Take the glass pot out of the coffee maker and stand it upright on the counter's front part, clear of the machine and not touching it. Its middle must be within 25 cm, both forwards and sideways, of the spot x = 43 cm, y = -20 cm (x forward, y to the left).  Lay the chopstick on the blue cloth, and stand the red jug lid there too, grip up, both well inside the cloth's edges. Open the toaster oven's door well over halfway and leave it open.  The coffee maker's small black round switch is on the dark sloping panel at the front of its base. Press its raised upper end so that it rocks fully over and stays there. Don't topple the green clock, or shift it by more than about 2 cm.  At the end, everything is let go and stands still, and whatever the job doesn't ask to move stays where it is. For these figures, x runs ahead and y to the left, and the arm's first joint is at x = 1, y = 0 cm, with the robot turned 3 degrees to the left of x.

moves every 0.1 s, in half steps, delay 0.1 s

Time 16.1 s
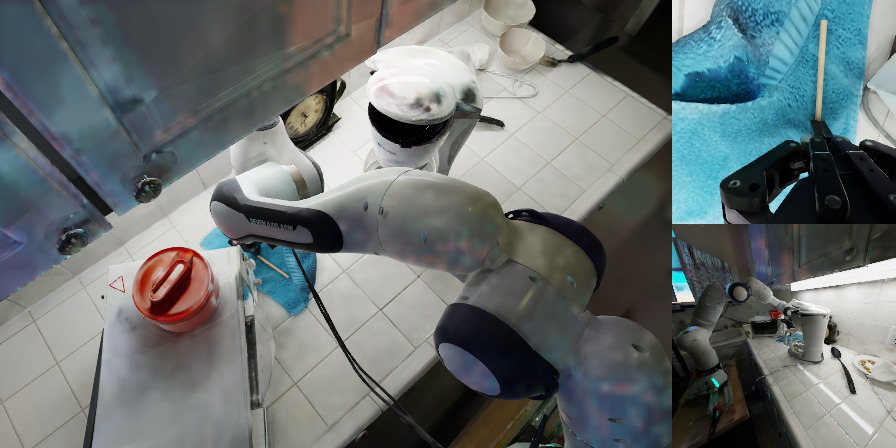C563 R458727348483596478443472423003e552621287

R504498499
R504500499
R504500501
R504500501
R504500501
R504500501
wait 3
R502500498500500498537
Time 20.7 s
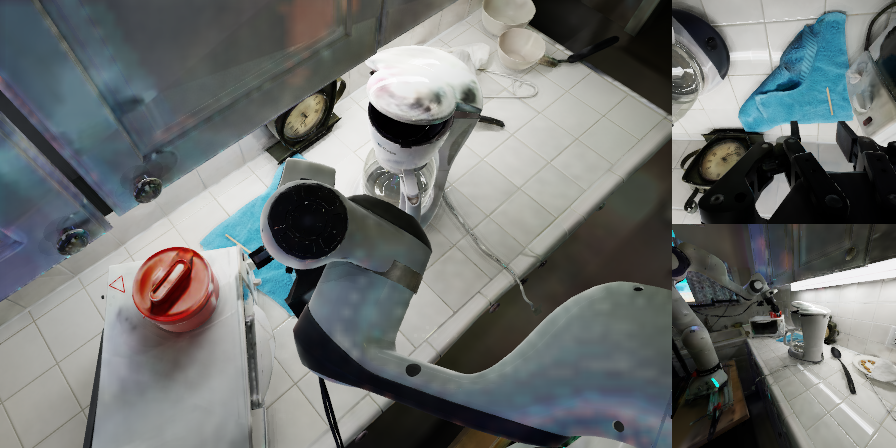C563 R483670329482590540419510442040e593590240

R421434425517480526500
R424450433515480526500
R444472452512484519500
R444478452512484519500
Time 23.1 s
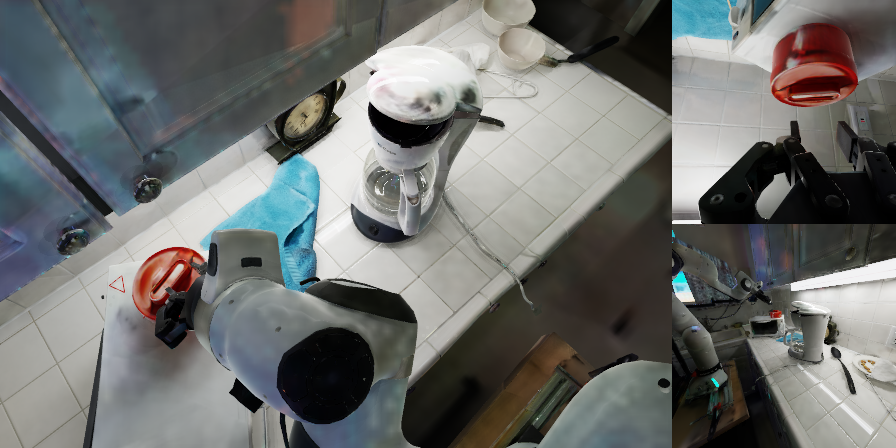C563 R452647303442568545438500421040e597591233

R496504497
hold
hold
hold
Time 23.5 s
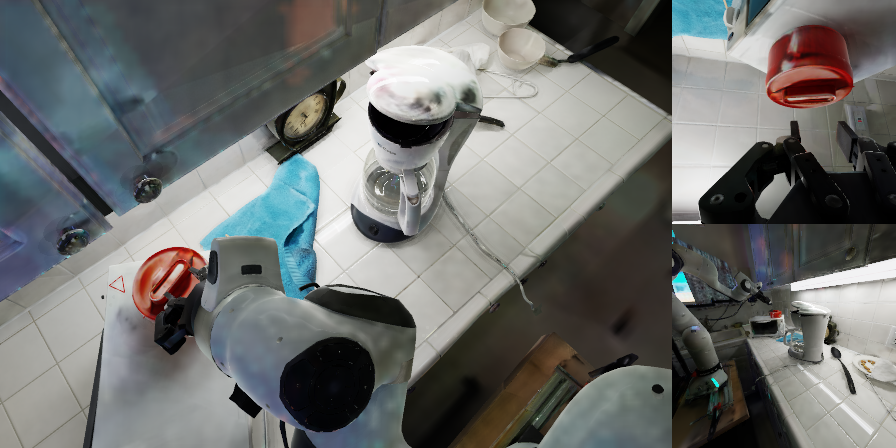C563 R451648302441567545439500421040e597591233

hold
hold
hold
R483522511503494505540
R469546524505488507540
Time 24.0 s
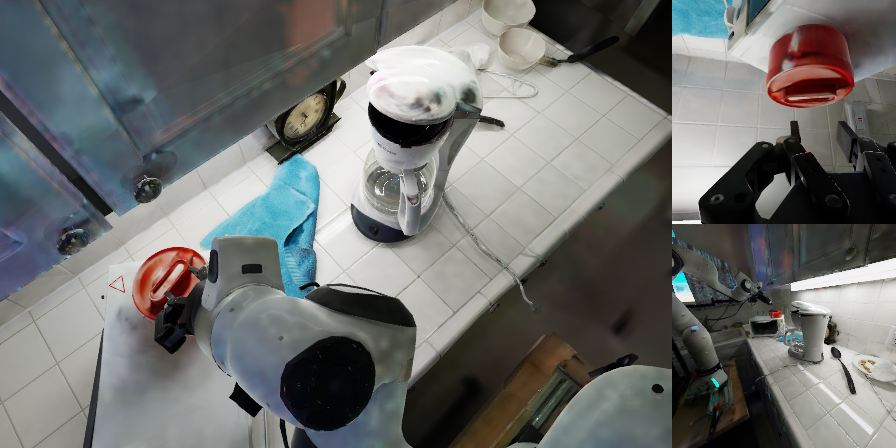C563 R451648302441567545439500421042e596591233

R468554526505488507540
R461566531503488505535
R459558528503490505526
R460548525503492505517
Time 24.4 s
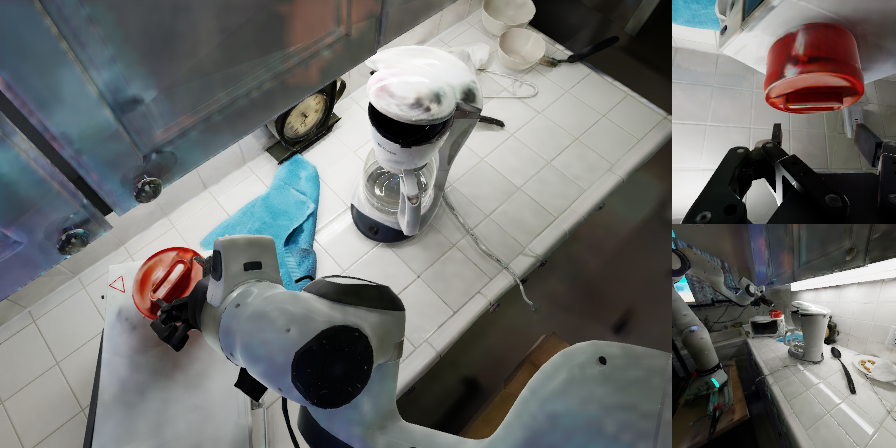C563 R447655306436564543444500417075e591590237

R463538523501494504508
R463524521
R463514519
R470506516
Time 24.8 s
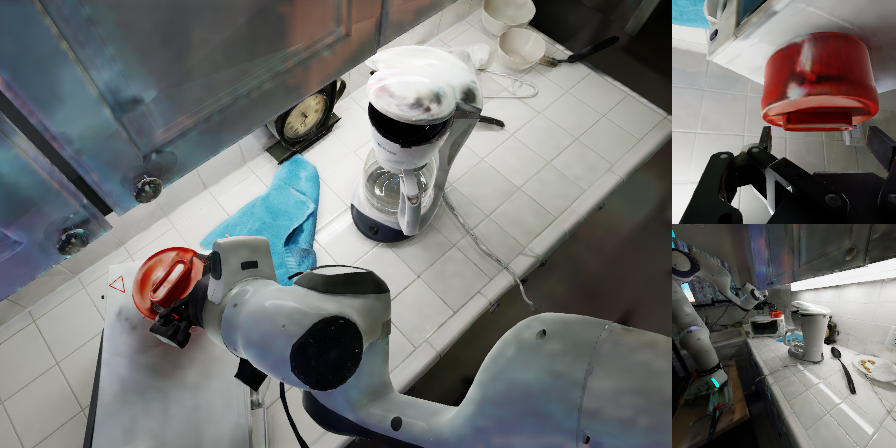C563 R444662308434562542447500416088e585591241

R472502515
R475502513
R477504514
R477506514
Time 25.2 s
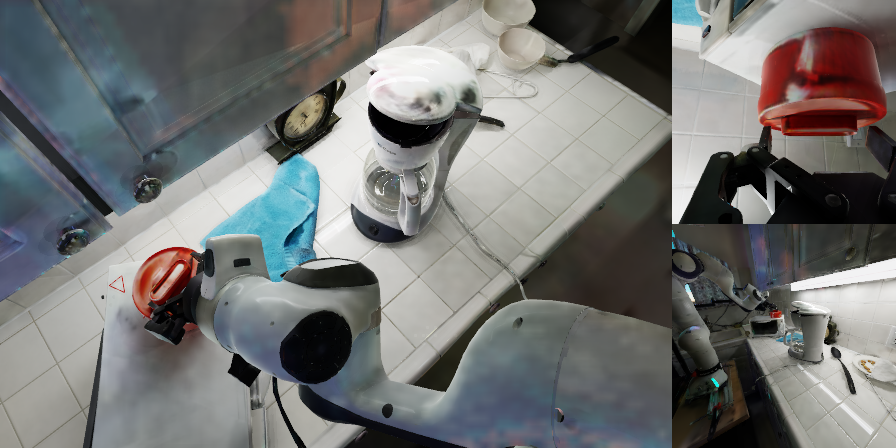C563 R441664310434562542447500415088e582592244

R476506516
R479502514
R482498511
R484496507
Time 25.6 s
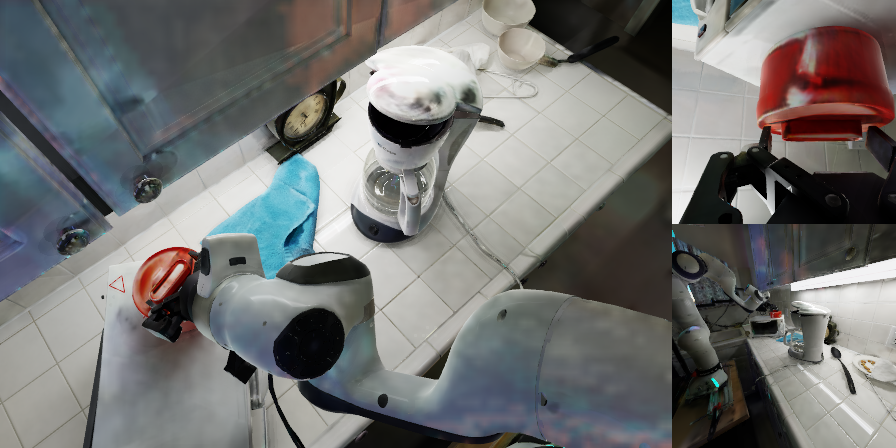C563 R439666311434562542447500415088e580592246

R489494506
R491494506
R491494506
R493494505
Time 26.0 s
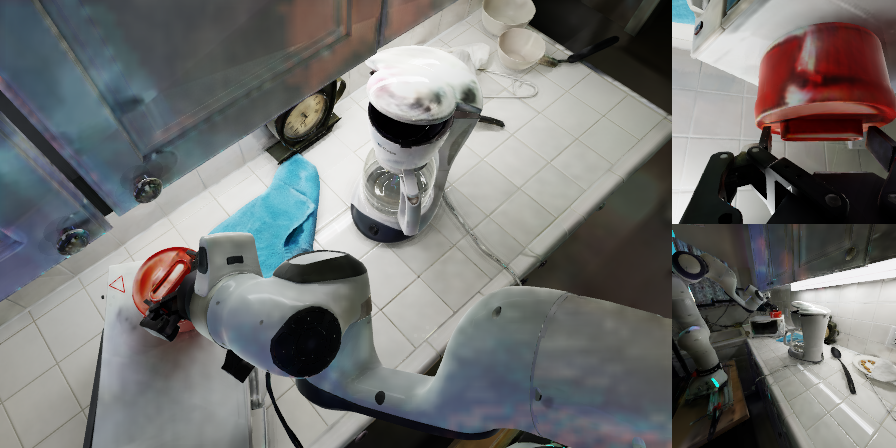C563 R438666311433562542447500415088e579592247

R495498503
hold
hold
hold
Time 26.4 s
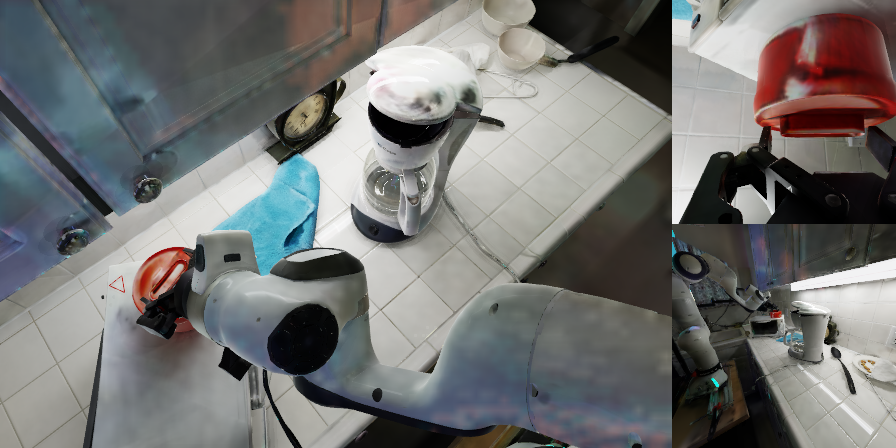C563 R437665312433562542447499415088e579592247

hold
hold
R502500500500500500460
R502500500500502500460
R502500500500502500460
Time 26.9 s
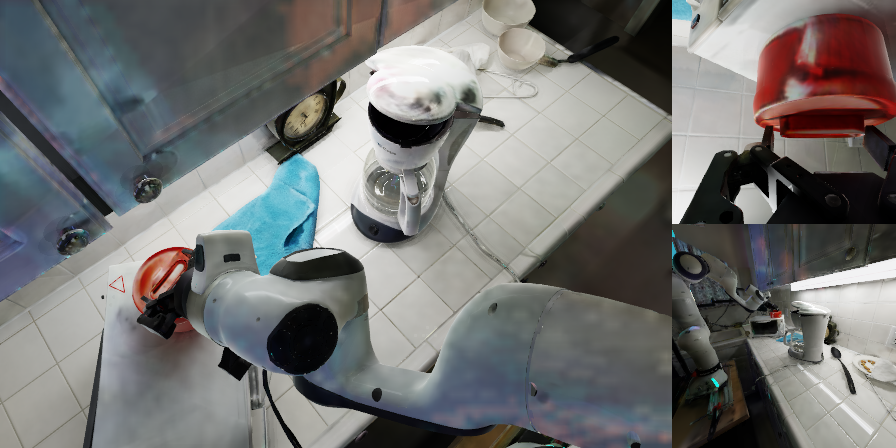C563 R437665312433562542447499415079e579592248

R502500500500500500460
R502500500500500500460
R502500500500500500460
hold
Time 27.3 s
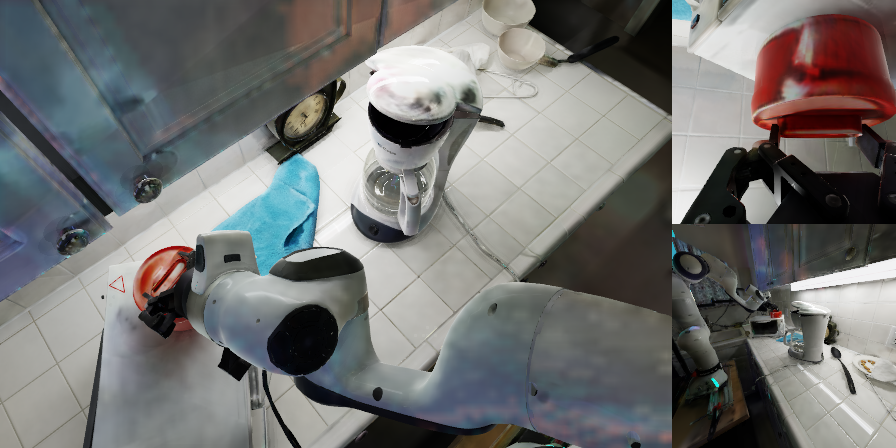C563 R437665312433561542447499416074e579592247

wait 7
R515478499500502500490
R527456499500504500490
R552454515502512498490
R576462526503518496490
R596476538503524496490
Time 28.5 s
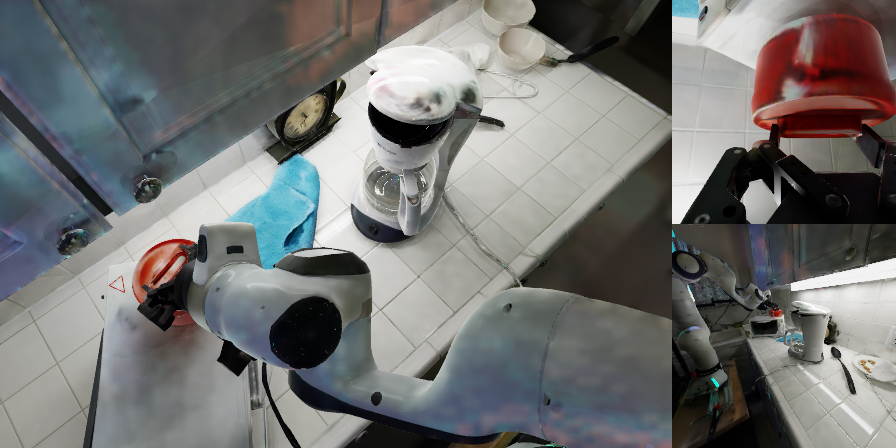C563 R439661314434561543444498417074e581592245

R583486533501522496490
R586490538500524498490
R588490540500526500490
R595490546500530500490
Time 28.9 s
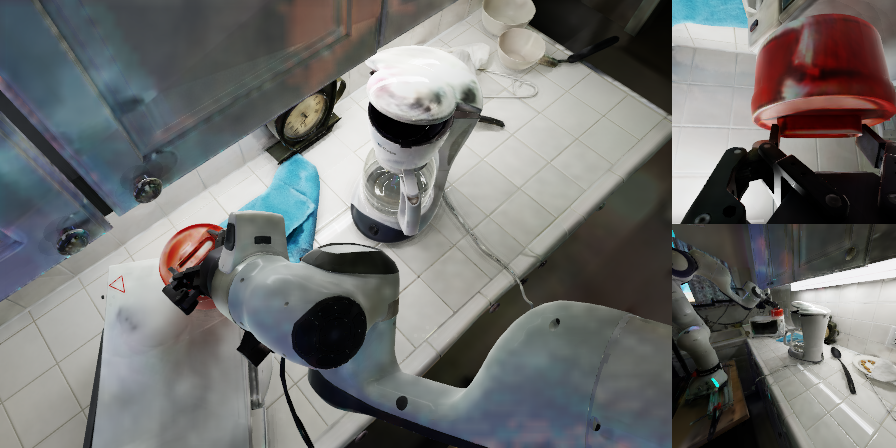C563 R450659319439562550436500423074e586591240

R578490536500524500490
R580488537502524498490
R582488539502526500490
R592488547502528500490
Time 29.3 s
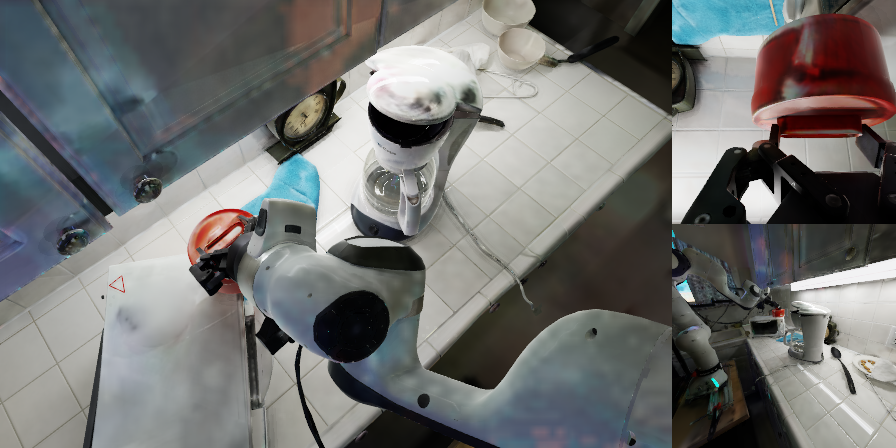C563 R460658326446562557427499431074e589591236

R576488536502524500490
R576494540502524498490
R577498544502524498490
R585504554502526500490
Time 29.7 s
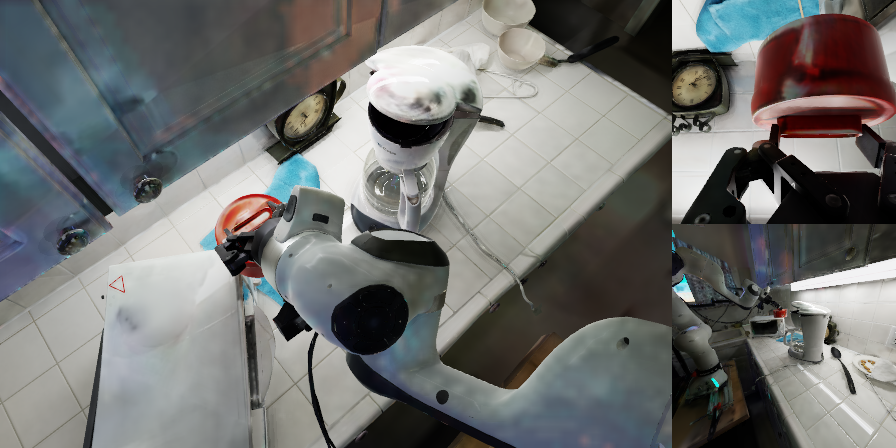C563 R470658333453562562420499440074e592591232

R567502540502520500490
R549522541502516500490
R530542541502510500490
R519560549502508500490
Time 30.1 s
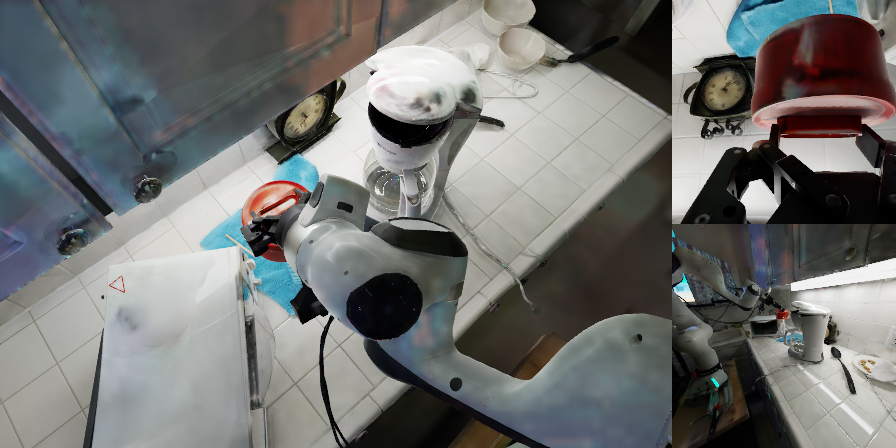C563 R480660340459562567415500448074e592591231

R507552538
R490560539497498504490
R476560540497494504490
R466568546499494506490
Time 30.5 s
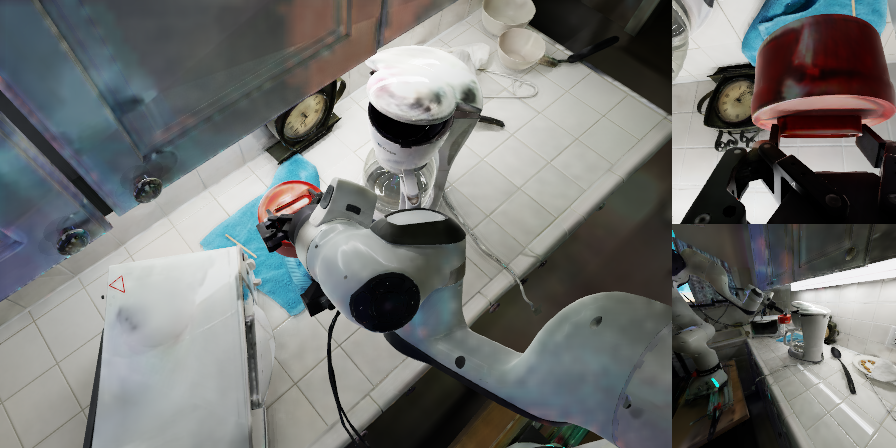C563 R483670346462562569413502451074e587591235

R466552538499494506490
R463558541496494507490
R460560545496492507490
R458568547497492505490
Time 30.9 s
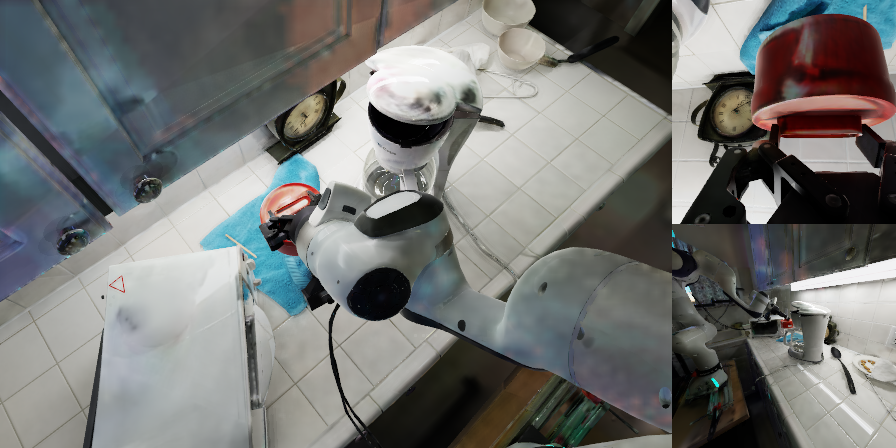C563 R482680351462562568414502449074e583592246

R463554539497494505490
R458558545497496505490
R454560548
R451564551
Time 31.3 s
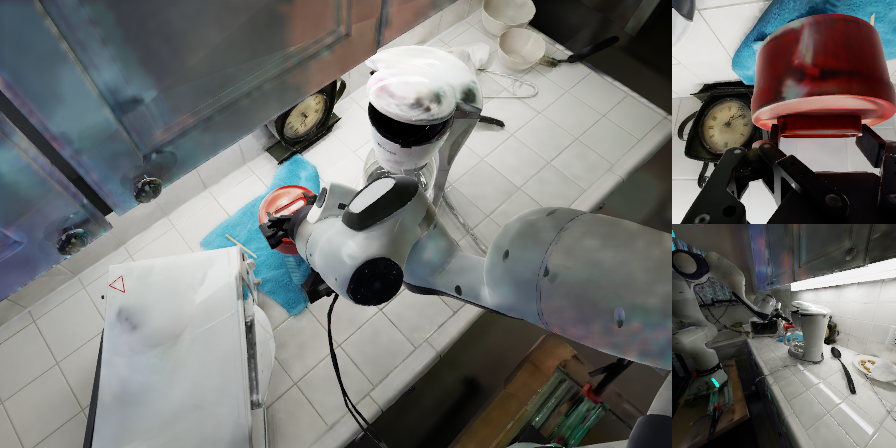C563 R479689356459563566415501447074e580594258

R442568554
R434570554
R433564550
R436560544501500504490
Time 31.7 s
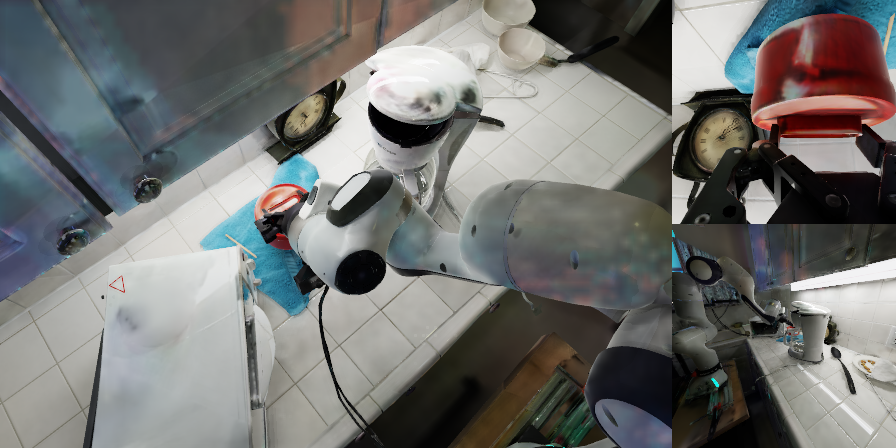C563 R475699363459562567415501447074e578599270

R442552535
R449542528502502502490
R456534524
R463526519
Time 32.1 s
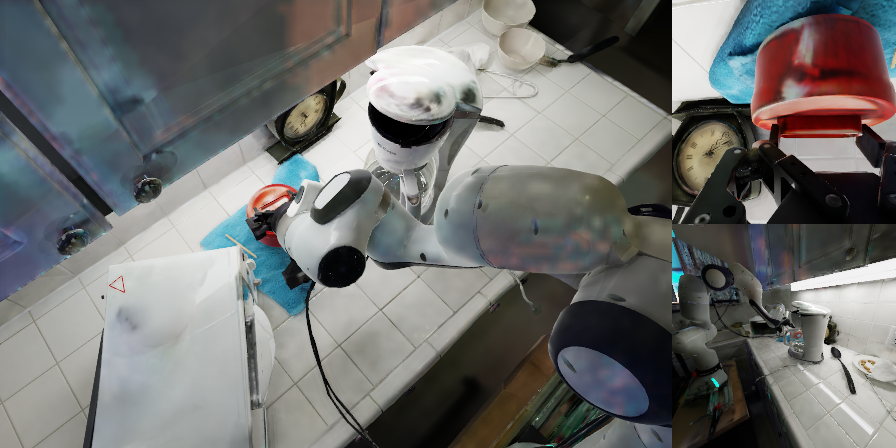C563 R469707368460562567414500448074e574604280

R471518514
R478516510
R482518507
R485520503
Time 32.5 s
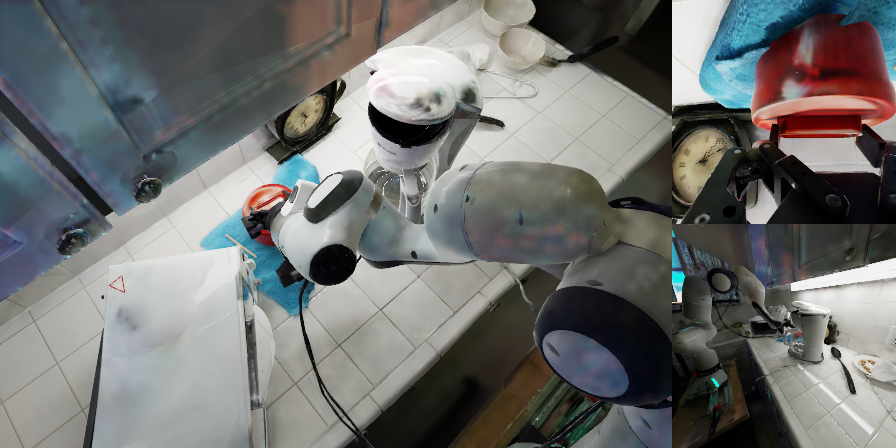C563 R466710370460563567414500449074e573607284

R485522501
R485520501
R485514501
R485508501
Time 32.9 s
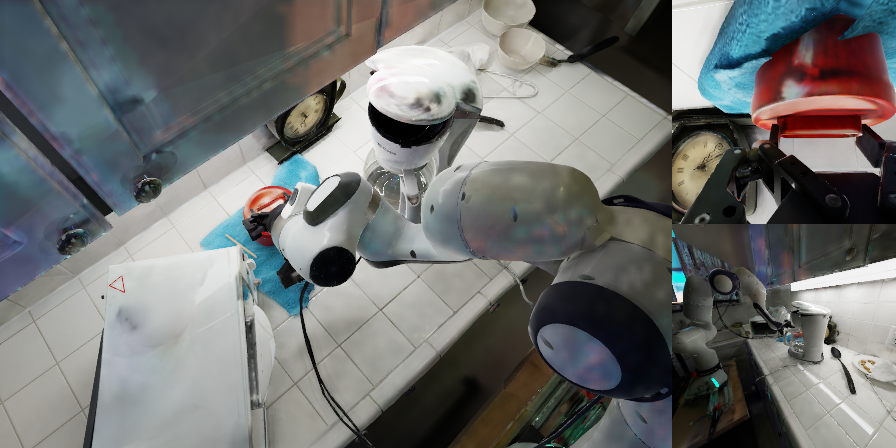C563 R466712370460563567414500448074e572608285

R485504501
R486502499
R488504500
R494504501
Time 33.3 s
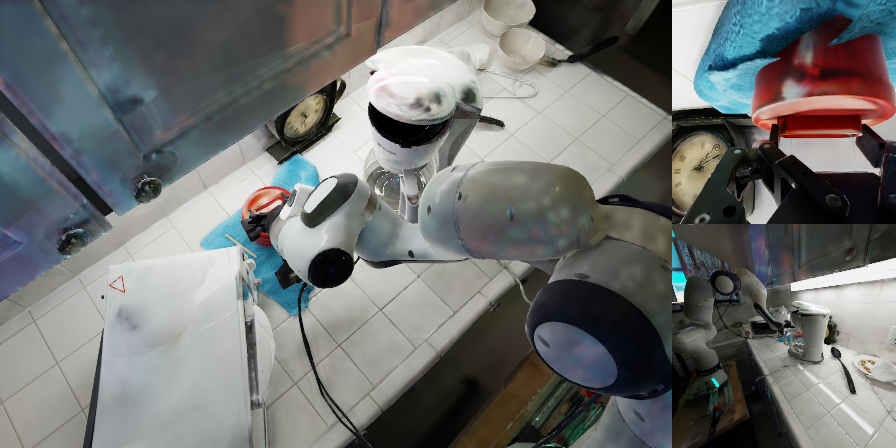C563 R465713370459562567414500448074e572609285

R500504502
R504502503
R505500503
hold
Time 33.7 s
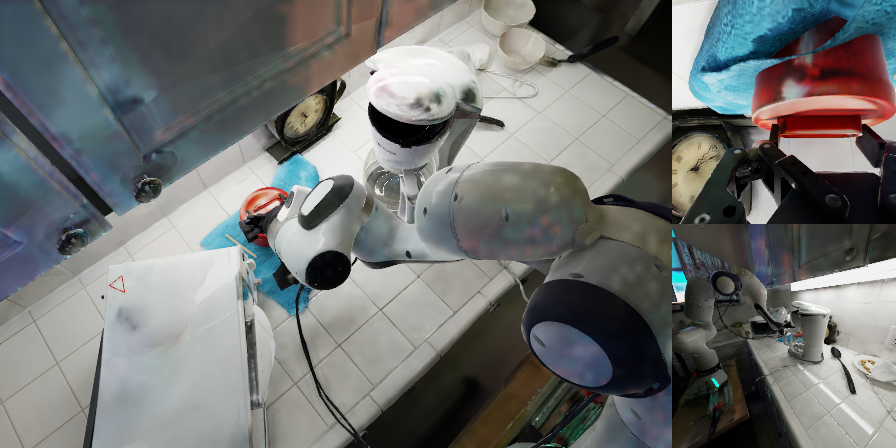C563 R464713370459562567414500448074e571609286

hold
hold
hold
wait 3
R500498498500500500514
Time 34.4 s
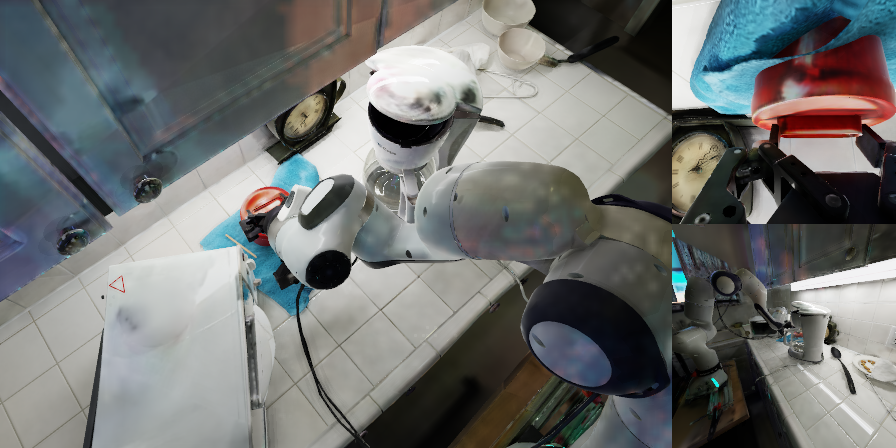C563 R464713370459562567414500448074e571609286

R500498498500500500514
R500498498500500500514
R502500498500500500508
hold
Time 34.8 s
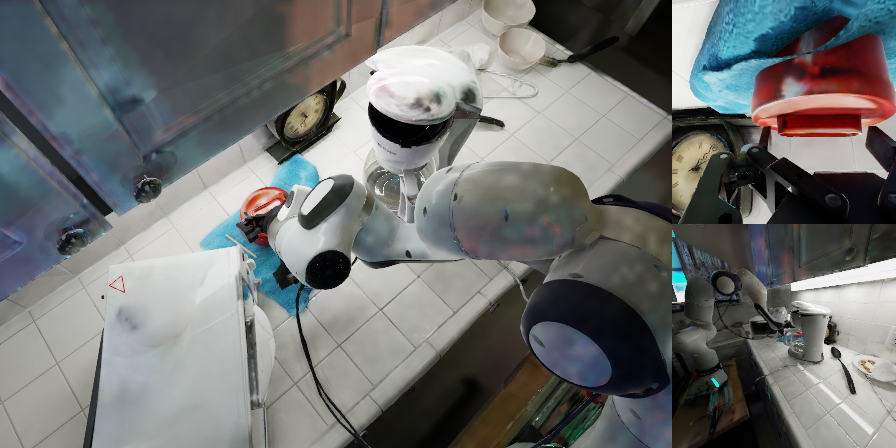C563 R464713370459561568414500448088e571609286

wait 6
R515474477498500500500
R530446455
R553422431487502493500
R569412422480506488500
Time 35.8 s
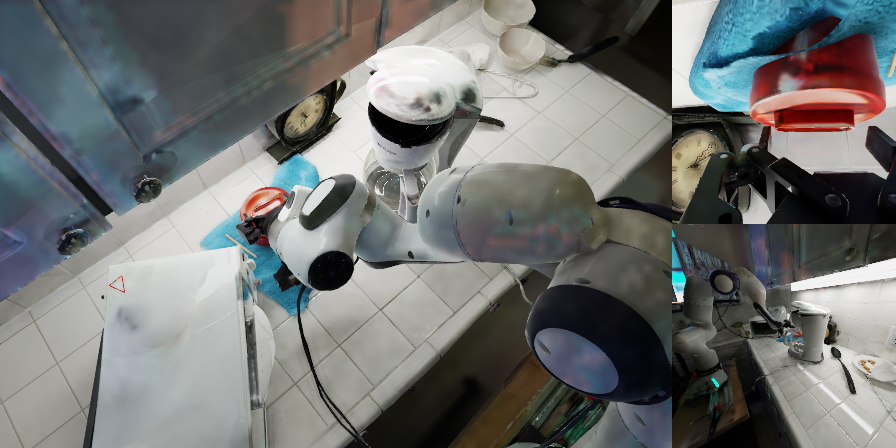C563 R465710367458562566415499447088e572607283

R568426436482504486500
R569438443483504482500
R567458450483502482500
R565466452479502481500
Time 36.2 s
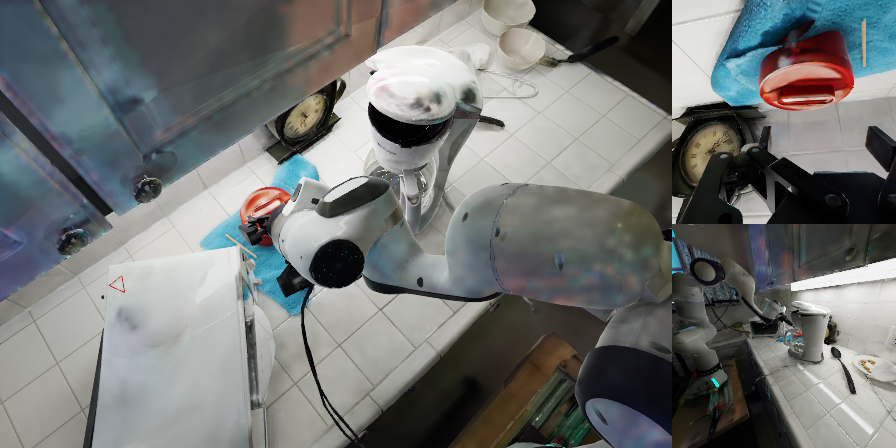C563 R471698359463570561413497451088e577598269

R561470449479500481500
R561466441477500481500
R556472438479500481500
R567464420474502476500
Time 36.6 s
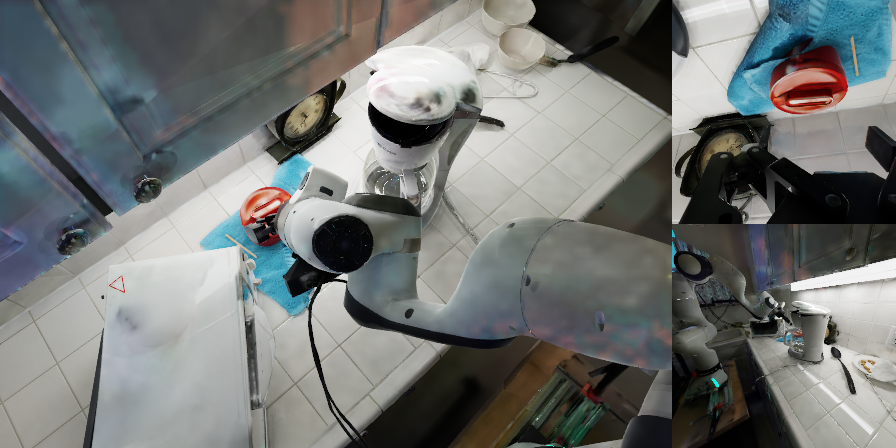C563 R477691353467578554412495453088e580594256

R564468405472504476500
R555468391470504478500
R547470389471506480500
R539480390473506482500
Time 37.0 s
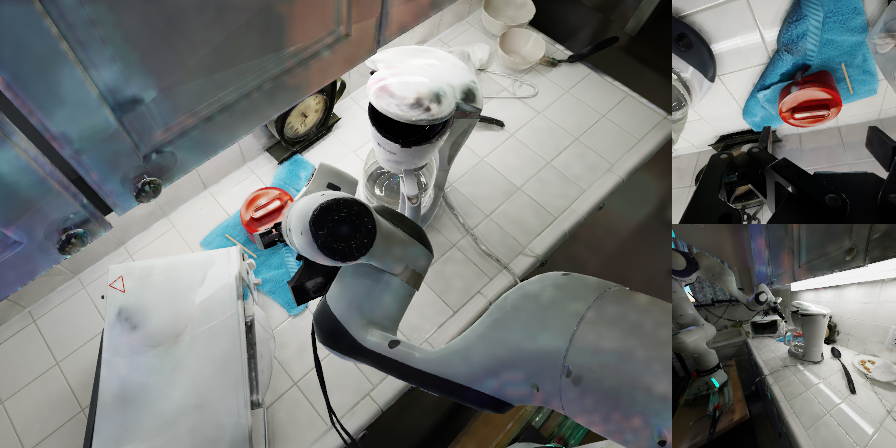C563 R484684342475586545409496458088e583591241

R533488390473506484500
R527494389473506484500
R521496388470508486500
R519494388470510488500
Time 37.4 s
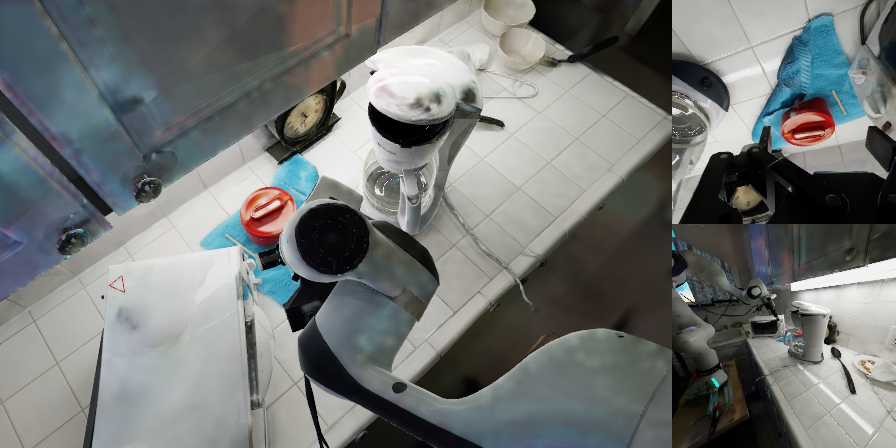C563 R488680327483591537407497464088e587591229

R515492389470510488500
R511490388469512490500
R507488385469512490500
R505488385469512490500
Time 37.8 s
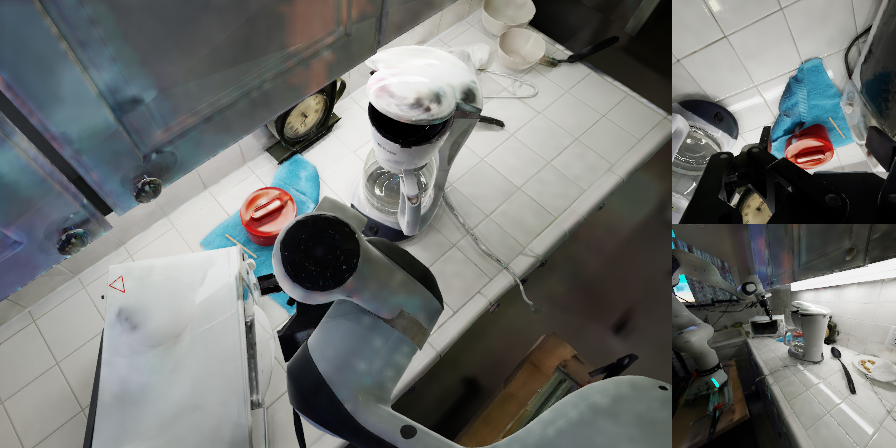C563 R491677313489595528404498471088e591592223

R497492383467512491500
R488498387467512491500
R482504396467510493500
R482508419473506492500
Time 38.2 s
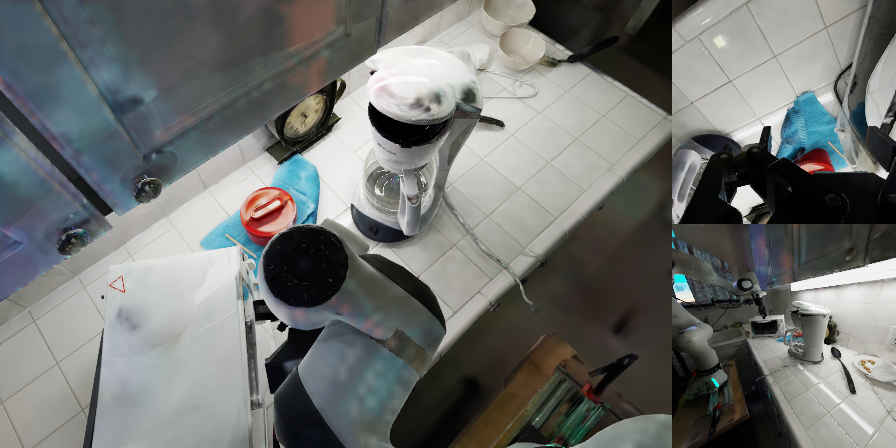C563 R492674299493598518402497479088e594593219

R473518441475504495500
R466524456476502497500
R461530463476502499500
R458532467476500497500
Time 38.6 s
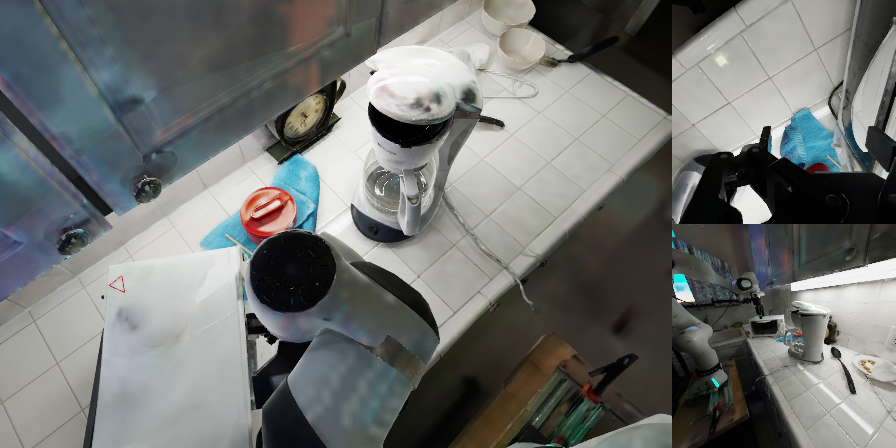C563 R491675293494599512401496484088e593593220

R459528469478500498500
R459526471480498498500
R461524472480498500500
R461522472482498500500
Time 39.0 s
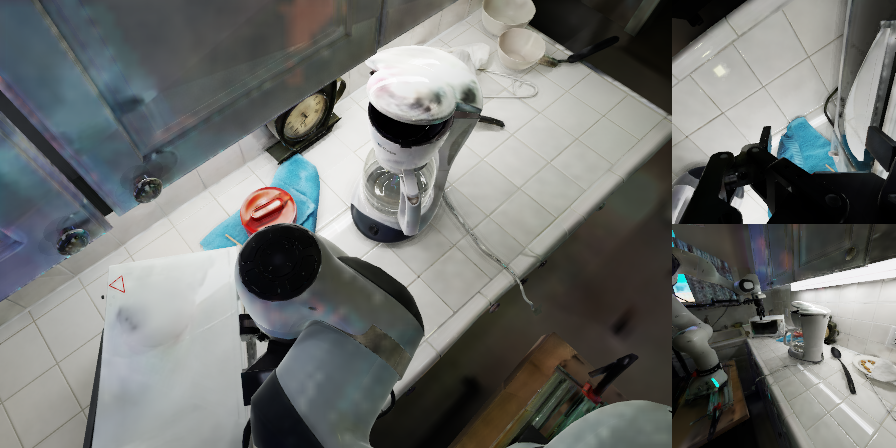C563 R488677292494600508401495486088e591592223

R463522472482498500500
R466518475484496501500
R470516476486496499500
R474512476486496499500
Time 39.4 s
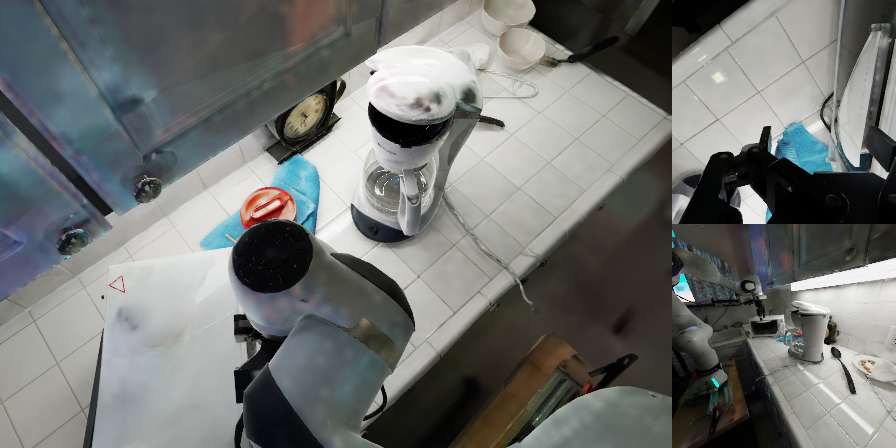C563 R486679292494600505401495487088e590592226

R476512477488496500500
R478510477488496500500
R478512477488496500500
R483510482490496498500
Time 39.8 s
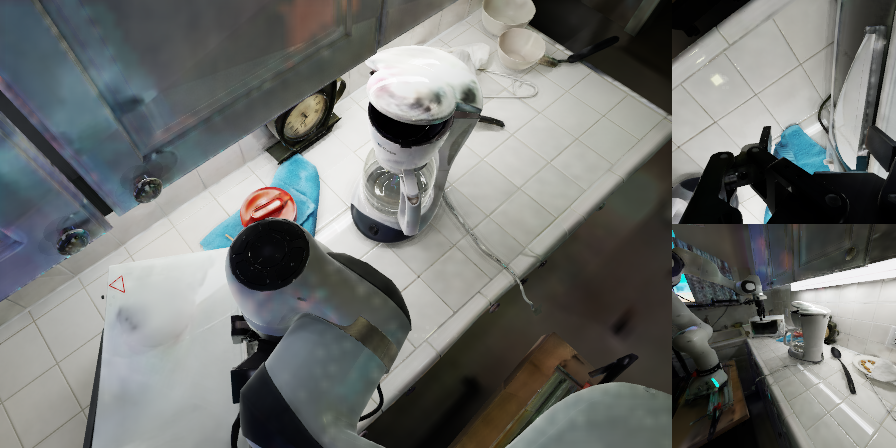C563 R484679290494600503401494487088e589591227

R490506490492496498500
R498502498494498499500
hold
R506498501
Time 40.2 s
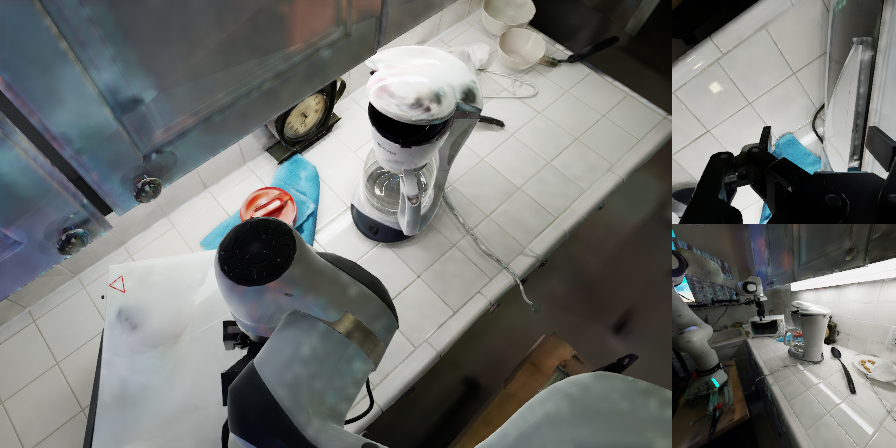C563 R482681289494600499401494487088e587591229

R506498501
R504498499
R504498499
R504498499
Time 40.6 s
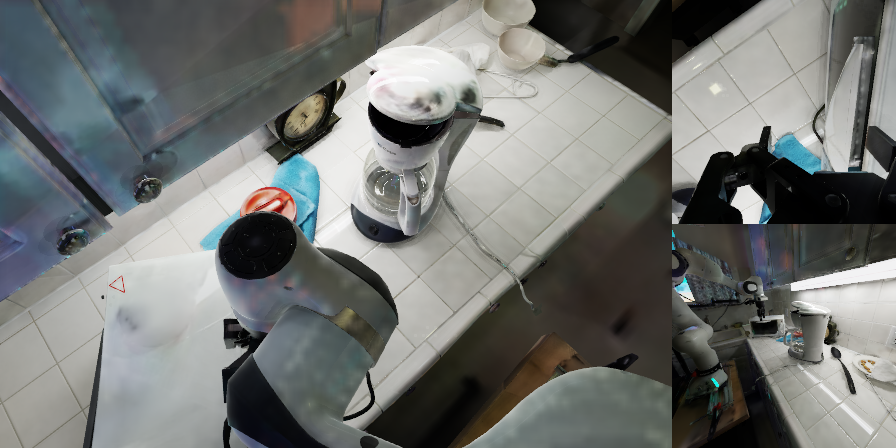C563 R482681289494600498401494486088e587591229

R504498499
R504498499
R504498499
hold
hold
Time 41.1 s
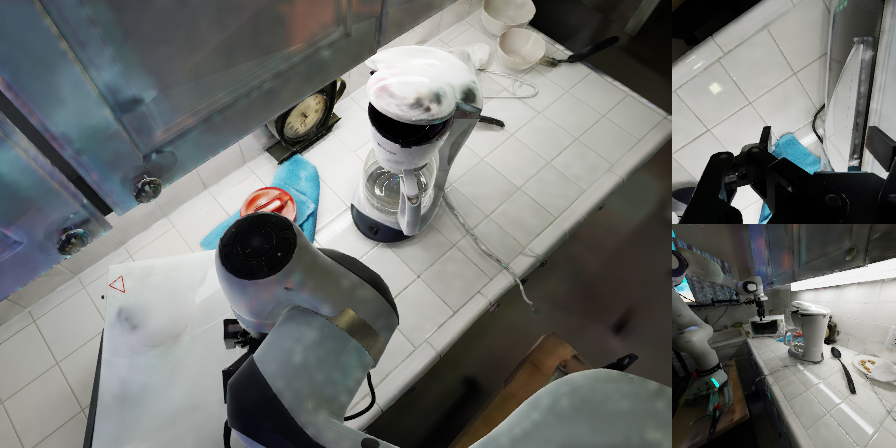C563 R482680289494600499401494486088e587591229

R502504500
R502504500
R502504500
hold
hold
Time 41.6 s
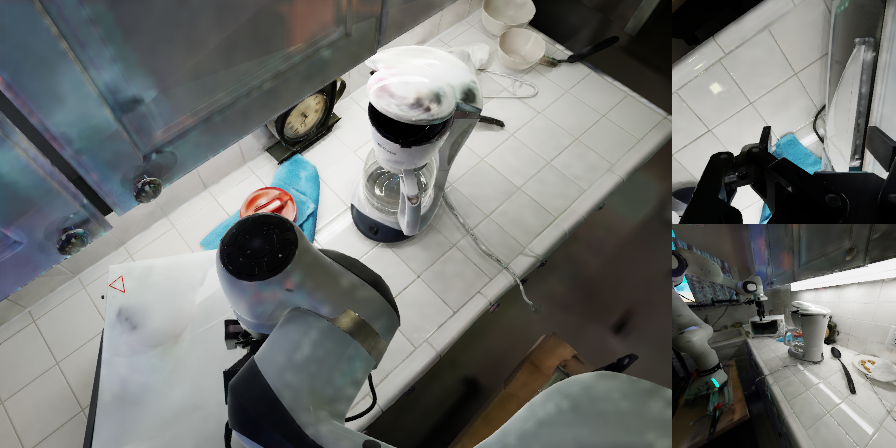C563 R483680289494600499401494486088e587591229

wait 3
R495516493502502500492
R491532484502502500492
R491540484502504500494
R488540487
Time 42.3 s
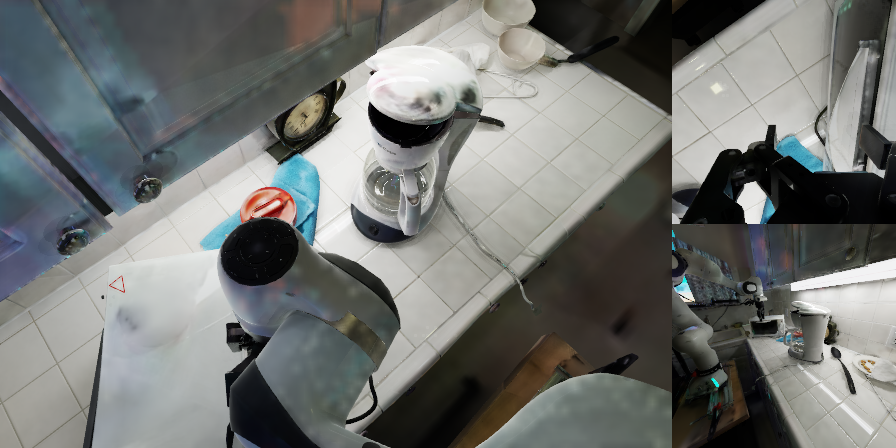C563 R483682288495600499401495486079e587591228

R489534494
R488530498
R498526500499504506500
R510524500498504508500
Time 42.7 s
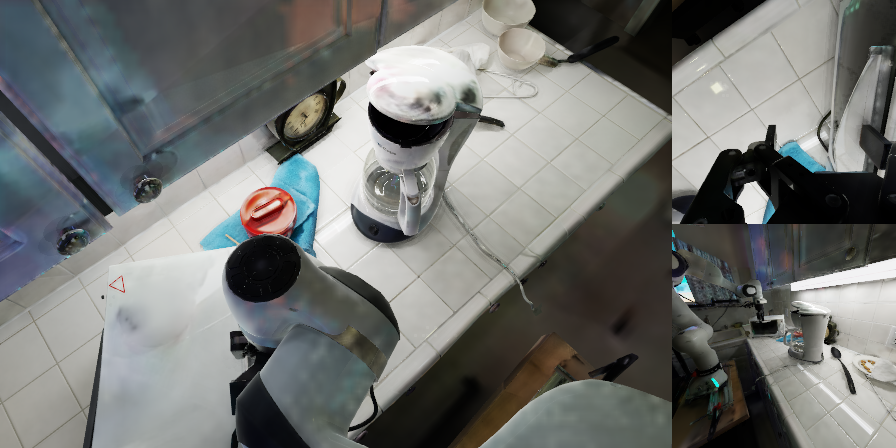C563 R483686287495600499401495486080e587591228

R524526501498504512500
R538530504499502514500
R548534506499500516500
R554538505500500520500
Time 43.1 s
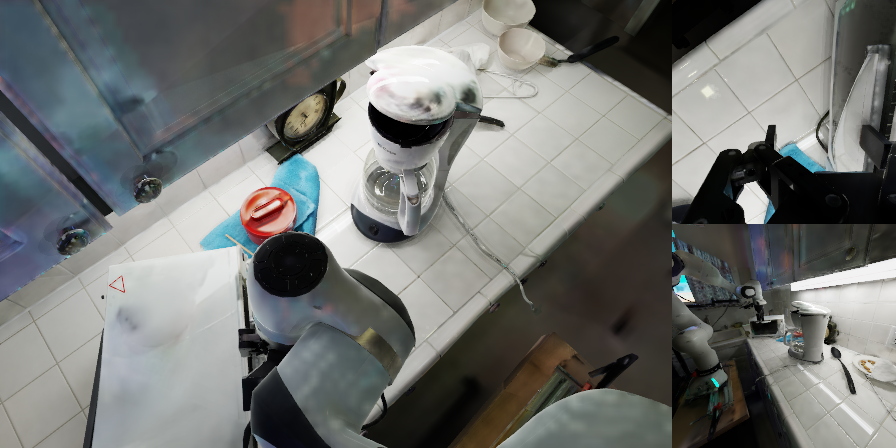C563 R485688287489599498401488488080e590592225

R554542505499500524500
R553542503499500524500
R539534500500500518500
R527512497502498511500
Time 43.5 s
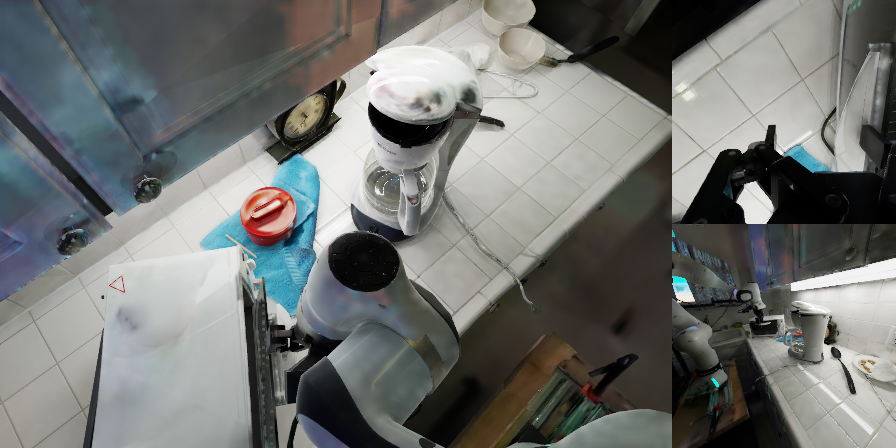C563 R493691289477597496403477489080e596593219

R513488497
R505468495
R503456496
R504464493
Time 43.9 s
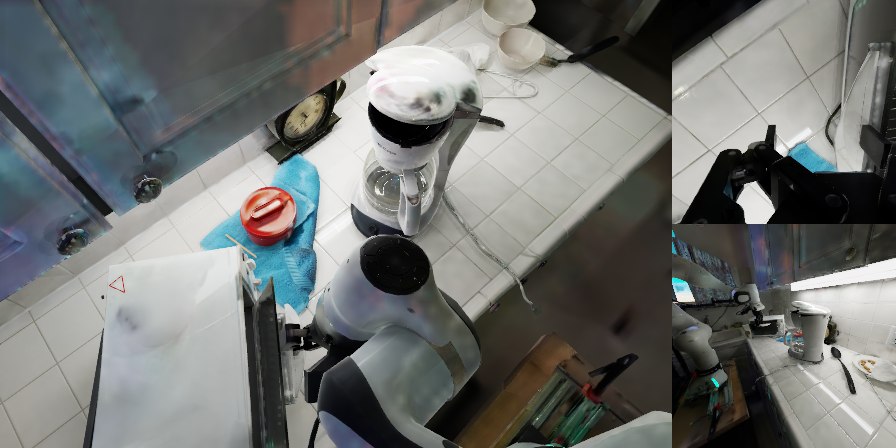C563 R496691289474597498404474488080e599594216

R502474492
R498486491
R496492491
R495496493
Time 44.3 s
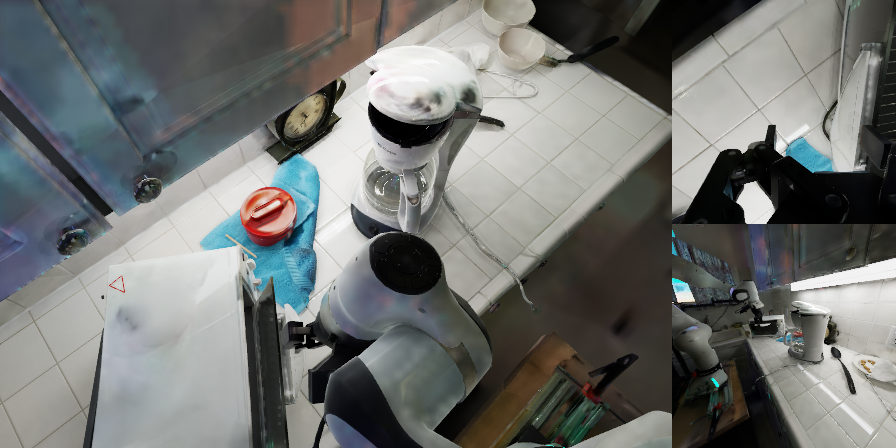C563 R497688289473596499404473488080e601595214

R495496495
R496496499
R496500501
R497502504
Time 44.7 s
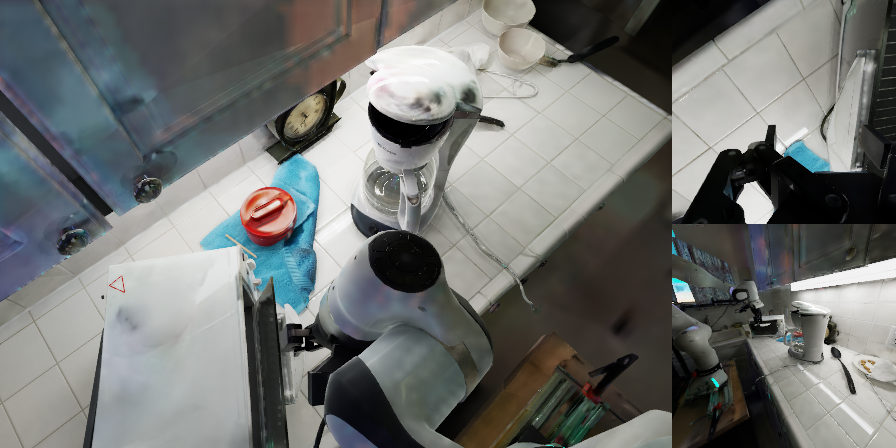C563 R496687288473596497405473488080e602595214

R499504504
R499504504
hold
hold
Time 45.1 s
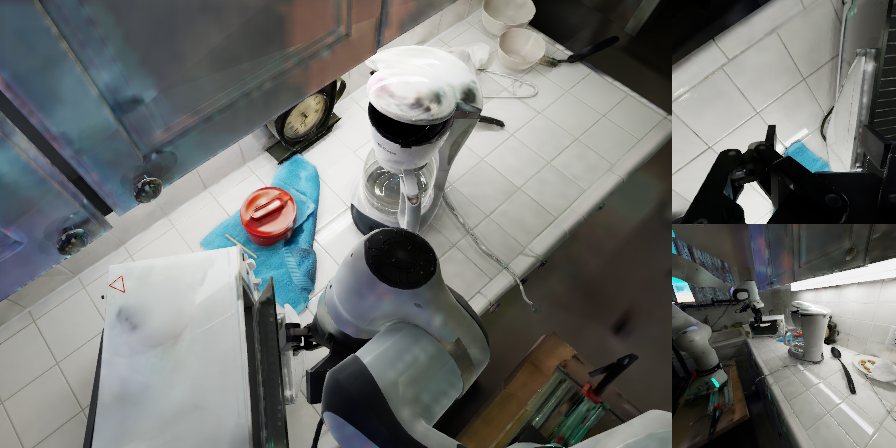C563 R496687288474596497404473487080e601594215

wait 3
R480496498
R458492494
R438490492
R424492491
